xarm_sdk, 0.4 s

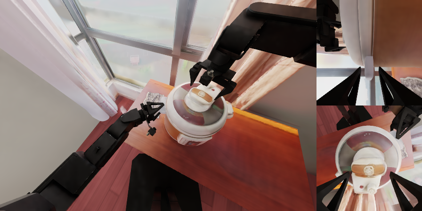R 464 -138 319, -18 16 -97, 66 75 1, 99. L 455 23 198, 44 -90 -1, -1 0 -100, 42. Base. Camera 218 24 624, 50 3 -86, 2 -100 -2
right.set_servo_cartesian([463.8, -138.3, 319.0, 179.7, -13.9, 138.6])
right.set_gripper_position(840)
left.set_servo_cartesian([454.6, 22.6, 198.0, -90.4, -0.3, -153.9])
left.set_gripper_position(358)
base.move(0.0, 0.0, 0.0)

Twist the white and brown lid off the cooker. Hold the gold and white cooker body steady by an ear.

right.set_servo_cartesian([459.3, -137.5, 304.6, 180.3, -14.3, 137.7])
left.set_servo_cartesian([454.6, 22.7, 198.0, -90.4, -0.3, -153.9])
left.set_gripper_position(359)
